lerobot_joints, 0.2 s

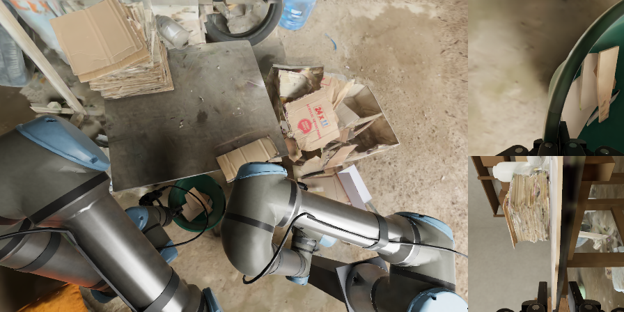R joints -28 -177 -133 130 73 90, 388 -26 440, 72 69 0, 0 0 -100, 22. L joints -62 -155 -143 24 76 8, 347 263 184, 8 -24 -97, 34 -91 25, 3. Camera 258 120 1139, 30 -15 -94, -19 -98 9
{"right_j1.pos": -27.9, "right_j2.pos": -176.8, "right_j3.pos": -132.7, "right_j4.pos": 130.4, "right_j5.pos": 73.0, "right_j6.pos": 89.8, "right_grip.pos": 26, "left_j1.pos": -62.4, "left_j2.pos": -155.0, "left_j3.pos": -142.6, "left_j4.pos": 24.2, "left_j5.pos": 76.4, "left_j6.pos": 7.5, "left_grip.pos": 4}

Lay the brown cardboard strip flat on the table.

{"right_j1.pos": -27.1, "right_j2.pos": -177.3, "right_j3.pos": -132.8, "right_j4.pos": 131.1, "right_j5.pos": 71.7, "right_j6.pos": 89.7, "right_grip.pos": 0, "left_j1.pos": -61.6, "left_j2.pos": -157.3, "left_j3.pos": -141.4, "left_j4.pos": 25.1, "left_j5.pos": 76.2, "left_j6.pos": 8.8, "left_grip.pos": 0}
